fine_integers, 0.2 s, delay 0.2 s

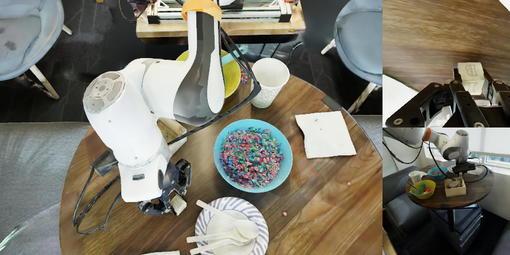R 773 -130 28, 26 27 -93, -74 68 -1, 29. Camera 938 -98 728, -45 0 -89, 0 100 0
77284,-13037,2831,-11221,25414,2009,2936

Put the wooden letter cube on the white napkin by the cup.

76346,-12874,8799,-11199,25441,2254,35
